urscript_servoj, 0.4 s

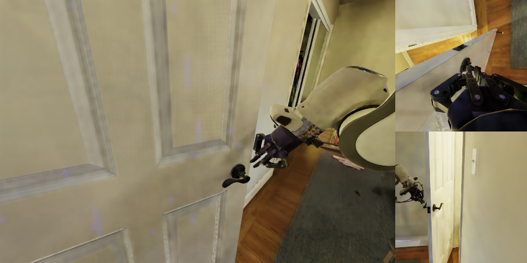R joints 15 13 -11 -151 -1 197 -68, 553 33 174, 55 2 -84, -81 29 -52, 15. Camera 395 497 450, 64 -69 -34, -73 -69 1
servoj([0.2604, 0.2324, -0.1922, -2.6386, -0.0139, 3.4462, -1.1934])
rq_move(213)

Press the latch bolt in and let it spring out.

servoj([-0.3034, 0.3815, 0.0384, -2.5287, -0.5779, 3.5175, -0.9565])
rq_move(253)
